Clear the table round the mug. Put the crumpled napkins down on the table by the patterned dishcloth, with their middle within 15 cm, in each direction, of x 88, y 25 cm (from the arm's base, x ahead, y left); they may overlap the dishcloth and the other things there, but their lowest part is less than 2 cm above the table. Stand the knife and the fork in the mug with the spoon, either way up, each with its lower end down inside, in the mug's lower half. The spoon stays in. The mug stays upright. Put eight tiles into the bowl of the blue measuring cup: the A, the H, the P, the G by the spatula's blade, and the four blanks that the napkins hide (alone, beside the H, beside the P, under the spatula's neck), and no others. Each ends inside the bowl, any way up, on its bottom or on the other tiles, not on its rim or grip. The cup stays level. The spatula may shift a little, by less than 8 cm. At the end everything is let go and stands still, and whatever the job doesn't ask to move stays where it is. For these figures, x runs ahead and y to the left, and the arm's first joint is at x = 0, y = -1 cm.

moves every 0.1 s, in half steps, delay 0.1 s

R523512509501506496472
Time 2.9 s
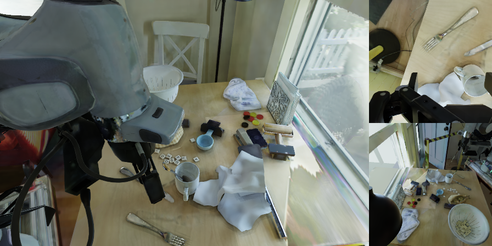C543 R482601306508600497456506589088e371494273

R545524518504510493472
R568536529504516489475
R581546533505520487485
R585548534505522487500
R591548535505524487500
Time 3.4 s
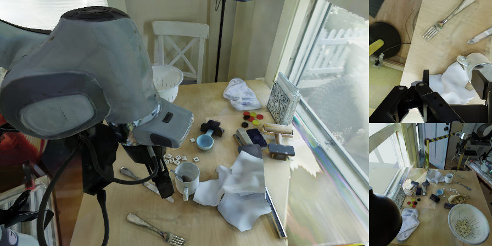C543 R490606310514599499462506592060e378493276

R595546534505524487500
R595544532504524489500
R595546532505524487500
R597546533503524486500
R596546530503522486500
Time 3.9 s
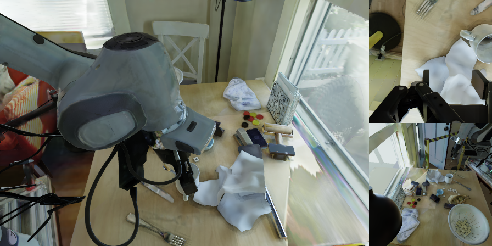C543 R504614317522598501475505597060e394492283

R598548531503522486500
R600548531503522486500
R598548531503522484500
R597552533505522485500
R595556532505524485500
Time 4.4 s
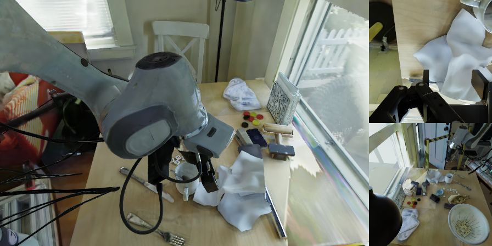C543 R519622323531595500488504599060e410495290

R594556530505522485500
R591564525505520487500
R587570524505518487500
R566554518502514490500
R558558514501508494500
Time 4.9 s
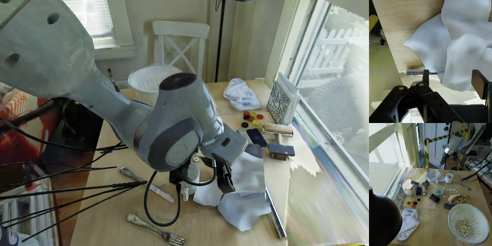C543 R532631327538593500499501600060e424501295

R552558513
R543542509
R540546506
R534546503
R532546503
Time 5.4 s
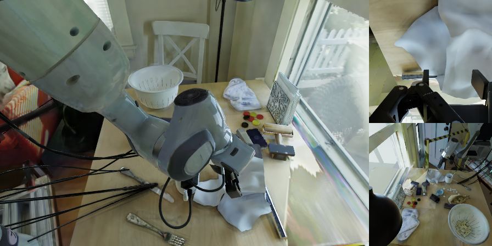C543 R539641329539592499502500600060e434509300

R526536503
R524532503
R522526505
R520524502
R520522502
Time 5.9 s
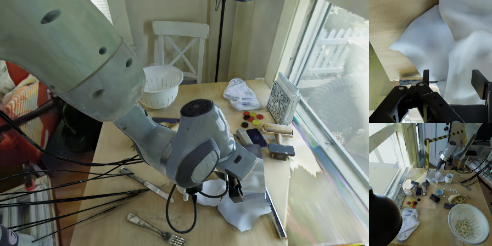C543 R542648329539592499503500600060e439513302

R518522502
R518522502
R516522501
R514516501
R512510502
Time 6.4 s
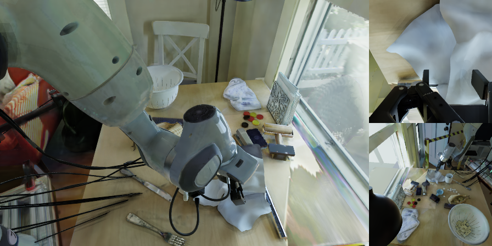C543 R543651329539592499503500600060e441515304

R512506502
R510502502
R510502502
R508502500
R506502501
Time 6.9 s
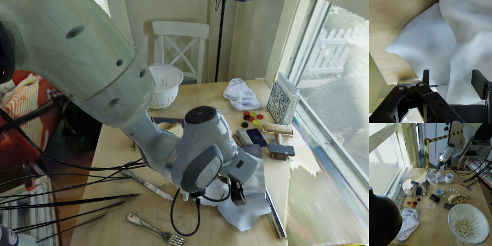C543 R544652329540592499503500600060e442516304

R504502501
hold
hold
hold
hold
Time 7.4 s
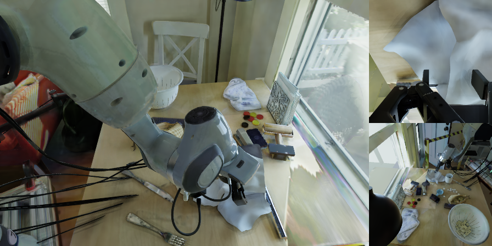C543 R545653329540592499503500600060e443517305

hold
R500500500500500500460
R500500500500500500460
R500500500500500500460
R500500500500500500460
R500500500500500500464
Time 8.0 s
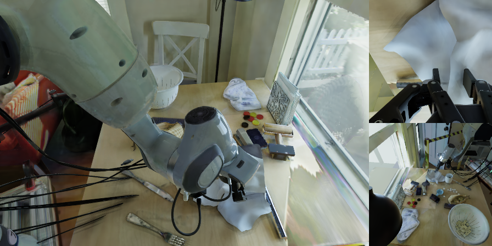C543 R545653329540592499503500600031e443517305

R500500500500500500474
R500500500500500500484
R500500500500500500494
hold
hold
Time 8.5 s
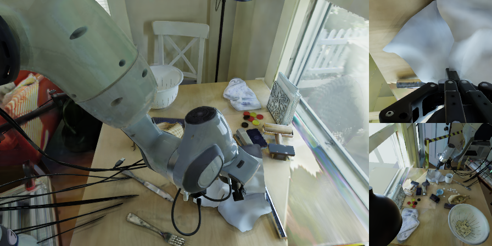C543 R545653329540592499503500600002e443517305

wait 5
R513484497
R528470494
R539438500
R540412502
R539382508
R536360514
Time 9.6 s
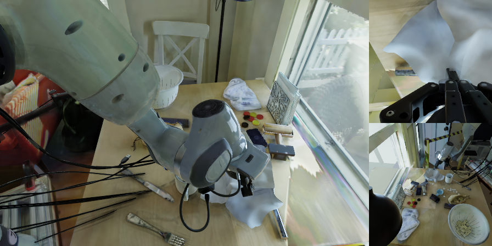C543 R551646330542591499504499600000e442516303

R527358538499496506500
R518366559499492506500
R500408578499488506500
R485450589499484506500
R477482591499482506500
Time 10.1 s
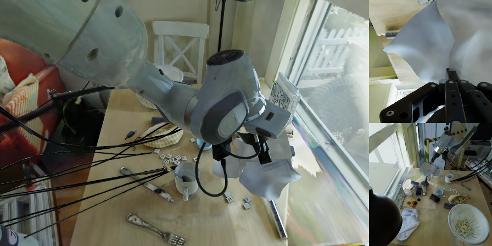C543 R559622340544590500501499600000e437510300

R472500592499480506500
R476506593499480504500
R480510594497480504500
R488508565497486504500
R490508567498486502500
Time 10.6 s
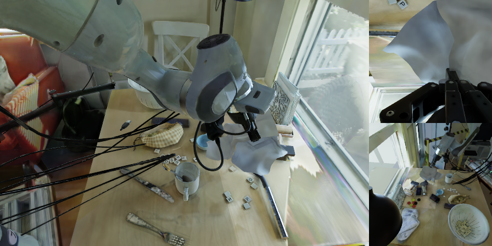C543 R554621358544589506490498600000e436511304

R491508570498484502500
R489506583498482500500
R490506565498486502500
R491506570498484500500
R493506574498484500500
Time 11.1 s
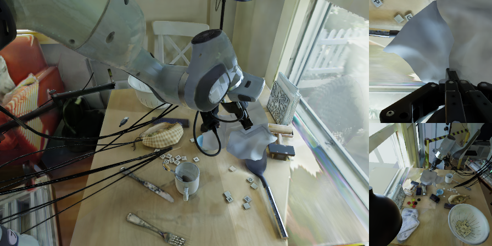C543 R552622371544589510483498598000e437513309

R492506586498482500500
R494506566498486500500
R493506570496484499500
R493506574496484499500
R492506586496482499500
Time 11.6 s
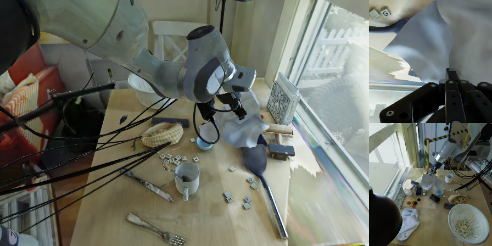C543 R550623385545588514475498597000e438516313

R494506566498486500500
R493508570496484499500
R493508572496484499500
R492506584496482499500
R494506566496486499500
